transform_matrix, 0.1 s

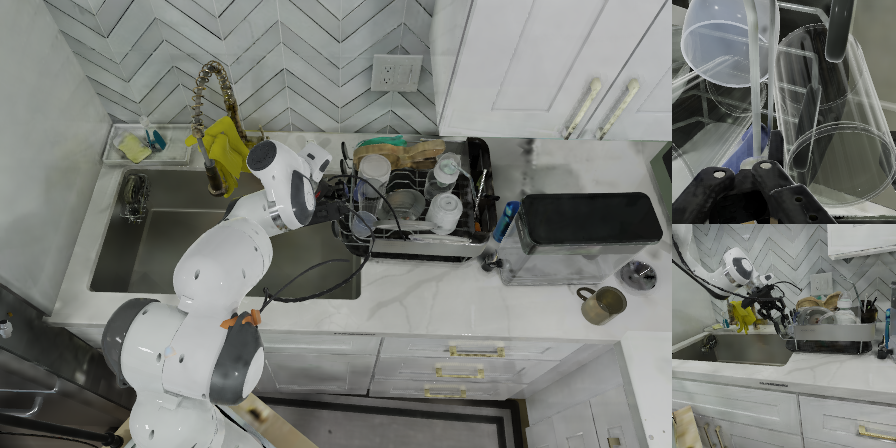R 598 161 126, 44 -17 -88, -53 75 -40, 56. Camera 54 -250 1178, 41 30 -86, 60 -80 0
matrix: -0.726 -0.526 0.442 0.598 -0.643 0.748 -0.166 0.161 -0.243 -0.405 -0.882 0.126; gripper: 0.056

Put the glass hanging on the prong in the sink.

matrix: -0.729 -0.530 0.433 0.593 -0.644 0.746 -0.172 0.163 -0.232 -0.405 -0.885 0.133; gripper: 0.017
